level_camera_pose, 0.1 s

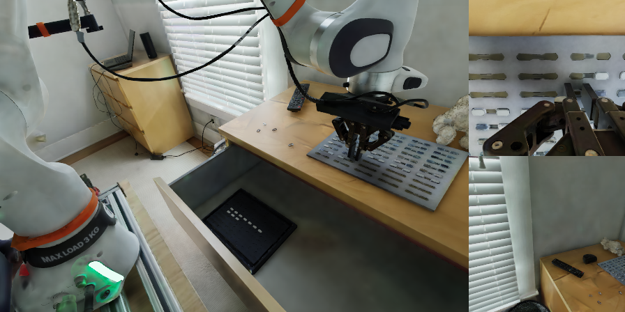R 242 387 454, -1 100 0, -65 -1 76, 14. Camera 407, -10 60 79, 99 16 0
R560597363499600500435499576014

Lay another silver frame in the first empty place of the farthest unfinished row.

R561597364500600500435500576004
